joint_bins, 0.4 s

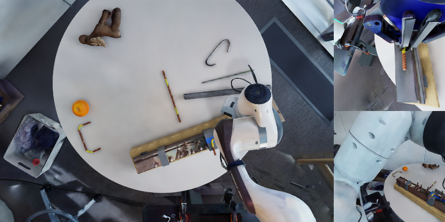R joints -15 42 17 -90 -20 101 -101, 564 -60 148, -46 -16 -87, 82 30 -49, 8. Camera 757 231 1100, -13 1 -99, 1 -100 -1

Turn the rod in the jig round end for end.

128 128 128 129 128 127 128 1
